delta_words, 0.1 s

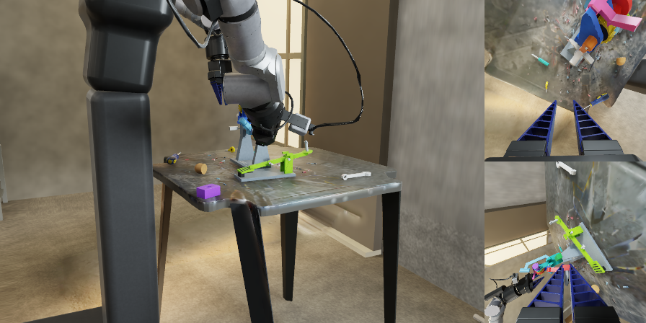R 80 188 1158, 25 49 83, -32 86 -41, 11. L -65 134 1557, 15 96 -23, -51 -12 -85, 33. Camera 325, 0 22 98, 100 0 0

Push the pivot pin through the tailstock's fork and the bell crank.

R right 12 down 5 near 1 tipaway 8 cw 2 tipright 5 close 11 L right 13 down 11 away 20 tipaway 1 ccw 9 tipleft 3 open 1
